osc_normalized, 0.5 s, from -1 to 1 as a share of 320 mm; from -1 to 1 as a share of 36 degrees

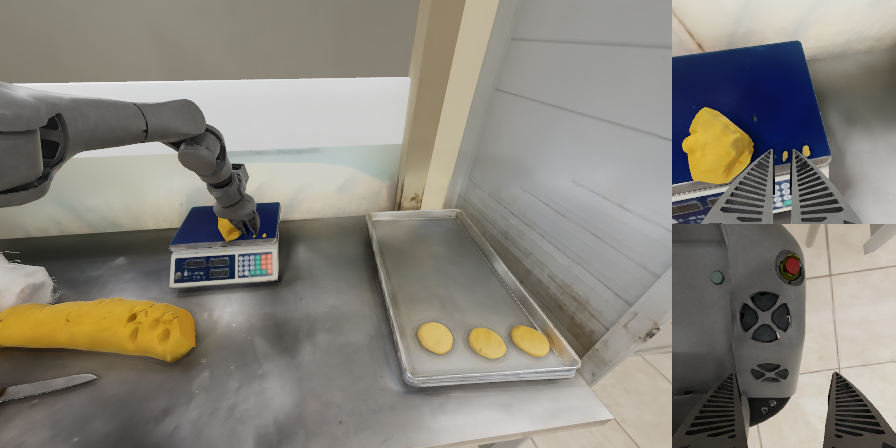R -23 -230 -401, -2 0 -100, 0 -100 0, 119. L 720 279 141, 38 -3 -92, -7 -100 0, 21. Base. Camera 55 23 648, 81 -1 -59, -1 -100 0

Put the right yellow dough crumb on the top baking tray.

[0.000, 0.000, 0.000, 0.000, 0.000, 0.000, -0.99, 0.001, 0.003, 0.040, 0.004, -0.002, -0.001, 0.62, 0.000, 0.000, 0.000]
